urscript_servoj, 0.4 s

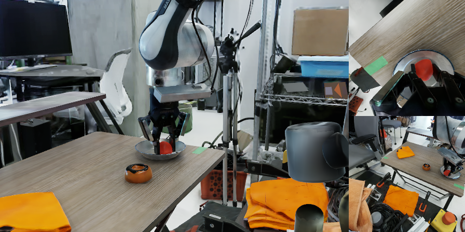R joints -12 41 -3 -107 3 149 16, 604 -160 24, 0 0 -100, 54 84 0, 41. Camera 176 588 320, 46 -86 -23, -88 -47 0
servoj([-0.2134, 0.7200, -0.0489, -1.8745, 0.0455, 2.5965, 0.2794])
rq_move(137)

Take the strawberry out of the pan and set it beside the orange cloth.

servoj([-0.1771, 0.6076, -0.0486, -1.9198, 0.0334, 2.5303, 0.3241])
rq_move(254)
